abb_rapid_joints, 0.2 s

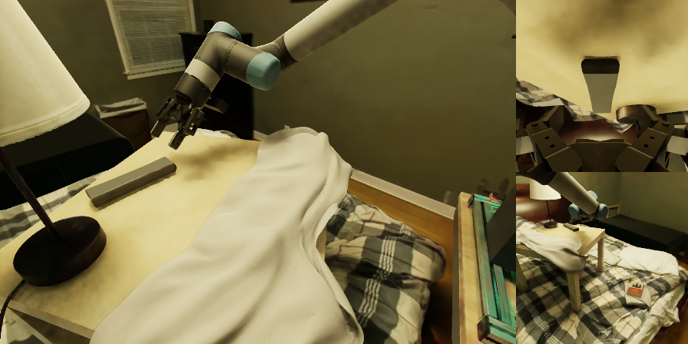R joints -175 -36 67 -138 -44 -248, 795 380 84, 14 73 -67, -98 18 0, 84. Camera 316 667 335, 48 -66 -57, -82 -57 -3
MoveAbsJ [-175.2,-35.6,67.0,-137.7,-44.1,-247.6], vmax, fine, tool0;
g_MoveTo 84.5;

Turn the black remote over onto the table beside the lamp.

Stop;
